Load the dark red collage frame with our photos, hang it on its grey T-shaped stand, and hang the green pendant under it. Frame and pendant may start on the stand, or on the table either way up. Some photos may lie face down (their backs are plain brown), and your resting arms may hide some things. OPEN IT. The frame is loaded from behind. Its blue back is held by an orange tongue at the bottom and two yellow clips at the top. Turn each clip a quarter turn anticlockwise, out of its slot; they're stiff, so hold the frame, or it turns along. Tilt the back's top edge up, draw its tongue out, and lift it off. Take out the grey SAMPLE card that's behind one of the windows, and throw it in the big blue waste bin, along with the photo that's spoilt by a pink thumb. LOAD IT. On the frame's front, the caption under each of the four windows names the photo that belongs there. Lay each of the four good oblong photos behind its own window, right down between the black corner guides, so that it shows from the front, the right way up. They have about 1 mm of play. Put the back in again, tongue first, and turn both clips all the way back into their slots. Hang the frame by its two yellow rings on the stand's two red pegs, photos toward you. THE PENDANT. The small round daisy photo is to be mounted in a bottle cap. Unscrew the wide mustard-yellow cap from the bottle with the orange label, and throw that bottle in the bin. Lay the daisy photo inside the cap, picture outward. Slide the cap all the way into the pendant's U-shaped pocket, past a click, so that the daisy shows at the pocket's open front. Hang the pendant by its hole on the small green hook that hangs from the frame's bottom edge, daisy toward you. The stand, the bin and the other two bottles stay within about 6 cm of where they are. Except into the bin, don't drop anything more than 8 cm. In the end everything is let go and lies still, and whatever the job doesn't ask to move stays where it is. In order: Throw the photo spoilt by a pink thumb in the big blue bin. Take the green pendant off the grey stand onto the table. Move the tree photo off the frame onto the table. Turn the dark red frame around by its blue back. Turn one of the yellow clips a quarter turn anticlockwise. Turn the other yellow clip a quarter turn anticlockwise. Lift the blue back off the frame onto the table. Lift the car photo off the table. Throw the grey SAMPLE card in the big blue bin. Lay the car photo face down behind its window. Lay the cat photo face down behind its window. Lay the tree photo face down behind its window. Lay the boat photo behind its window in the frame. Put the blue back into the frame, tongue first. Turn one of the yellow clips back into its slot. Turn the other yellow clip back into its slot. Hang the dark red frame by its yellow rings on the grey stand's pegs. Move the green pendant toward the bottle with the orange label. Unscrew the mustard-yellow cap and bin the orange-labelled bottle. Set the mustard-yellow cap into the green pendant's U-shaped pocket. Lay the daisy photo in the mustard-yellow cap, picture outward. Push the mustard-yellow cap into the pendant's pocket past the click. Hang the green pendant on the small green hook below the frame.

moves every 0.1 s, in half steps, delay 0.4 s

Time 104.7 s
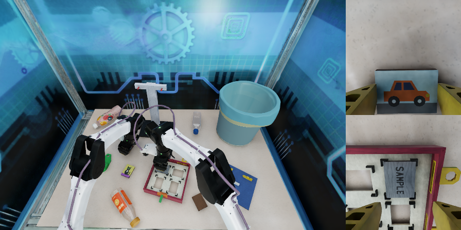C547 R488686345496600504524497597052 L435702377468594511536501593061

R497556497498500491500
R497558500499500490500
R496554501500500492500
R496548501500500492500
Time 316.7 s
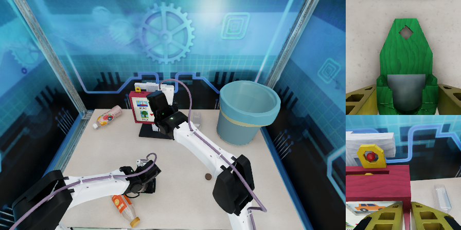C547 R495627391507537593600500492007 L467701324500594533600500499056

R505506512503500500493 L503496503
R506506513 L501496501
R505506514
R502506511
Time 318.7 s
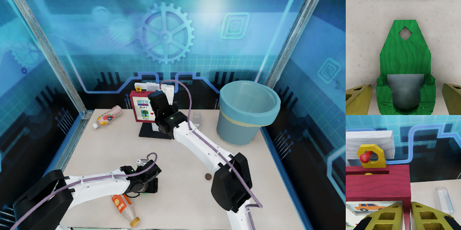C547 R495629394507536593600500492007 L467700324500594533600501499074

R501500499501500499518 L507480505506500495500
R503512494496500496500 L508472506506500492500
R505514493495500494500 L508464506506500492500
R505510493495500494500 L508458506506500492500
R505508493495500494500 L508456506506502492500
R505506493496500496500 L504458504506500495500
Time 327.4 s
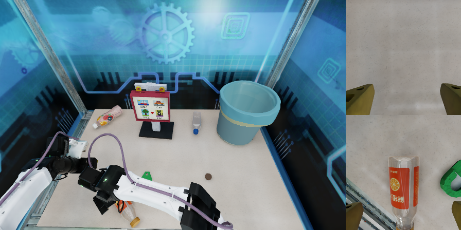C547 R446676304482596521573499568092 L403672337501587549600500498070

hold
hold
hold
hold
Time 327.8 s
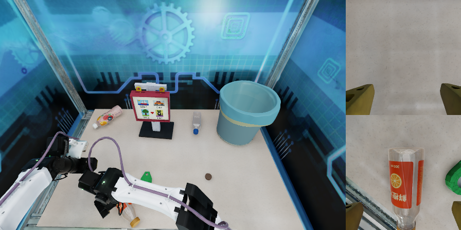C547 R446679303484597518572499569092 L403672337501587549600500498070

hold
hold
R503518500
R503534500
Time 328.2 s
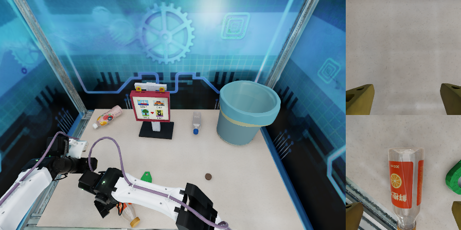C547 R446679302484597518573499568092 L403672337501587549600500498070

R500546500499502501500
R487538504502502509500
R478536506502502511500
R477534504504502513500
R476518506502502514500
R476518506502502511500
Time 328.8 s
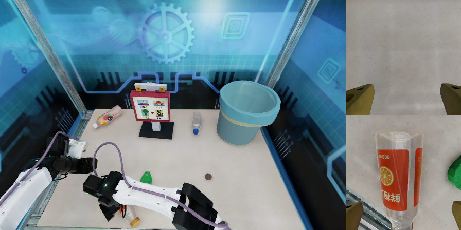C547 R450686301490598516573496568092 L403672337501587549600500498070

R477514504501502510500
R480516505502502509500
R487518504
R489522502500500503500
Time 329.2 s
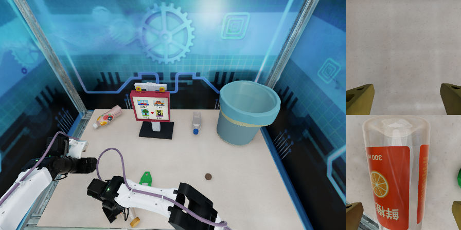C547 R450693301489598516574497567092 L403672337501587549600500498070

R489522502
R489526502
R489532502
R491530502
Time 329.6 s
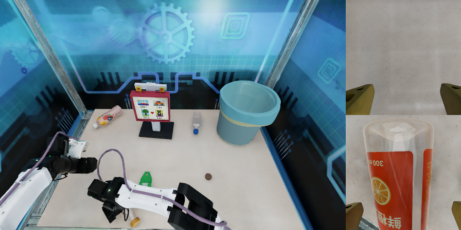C547 R449694301488598517574498567092 L403672337501587549600500498070

R489524502
R489520502
R489518502
R490518501
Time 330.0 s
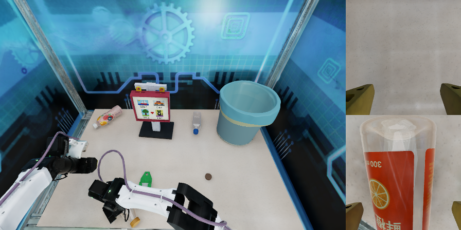C547 R449696301488598517574498567092 L403672337501587549600500498070

R491518502
R493516501
R496510501
hold
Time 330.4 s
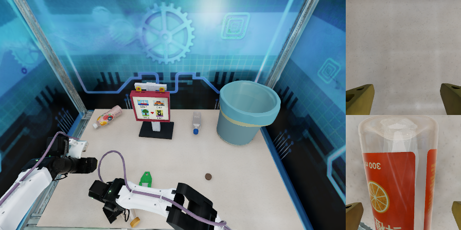C547 R449696301487598517574498567092 L403672337501587549600500498070

hold
hold
hold
hold
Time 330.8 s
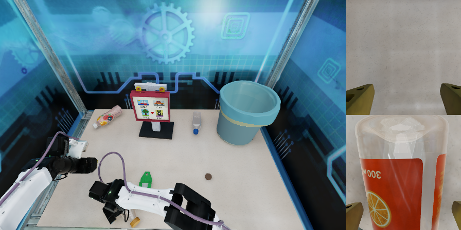C547 R448699301487598517574499567092 L403672337501587549600500498070

R501498499500500497460
R501498499500500497460
R503498500500500497460
R500496500499500499460
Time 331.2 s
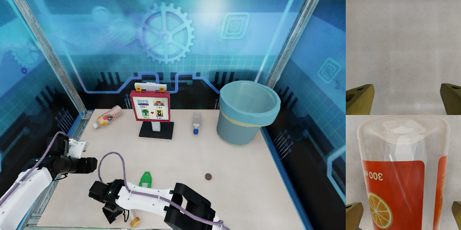C547 R448699301486598517574499567092 L403672337501587549600500498070

R500496500500500500460
R499494501500500500460
R499494501500500500460
R499496501
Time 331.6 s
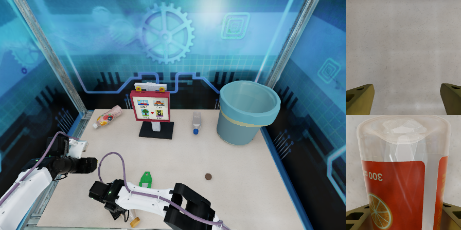C547 R448699301487598517574499567054 L403672337501587549600500498070

R500496500
hold
hold
hold
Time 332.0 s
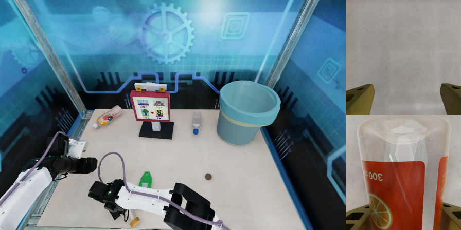C547 R447699302486598517574499567053 L403672337501587549600500498070

hold
hold
R499490501
R496480501501500504490
